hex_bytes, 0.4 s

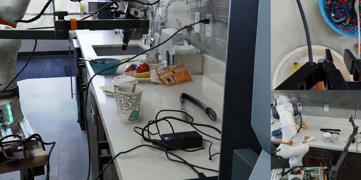R -57 272 1822, -26 97 -1, 9 4 99, 26. Camera 424, 0 26 96, 100 1 0

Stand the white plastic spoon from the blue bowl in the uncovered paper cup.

7ED93A8C37FD859798B50
